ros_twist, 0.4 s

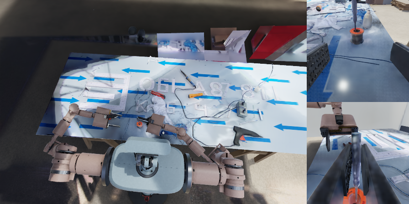R 385 103 129, 26 96 -9, 97 -26 1, 11. L 376 255 82, 0 -94 -34, -100 0 0, 81. Camera -108 -20 1301, 48 2 -88, 7 -100 2

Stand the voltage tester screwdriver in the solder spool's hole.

right_twist: {linear: {x: 0.000, y: 0.000, z: -0.041}, angular: {x: 0.00, y: 0.00, z: 0.00}}
right_gripper: {position: 0.004}
left_twist: {linear: {x: 0.000, y: 0.000, z: 0.000}, angular: {x: 0.00, y: 0.00, z: 0.00}}
left_gripper: {position: 0.082}
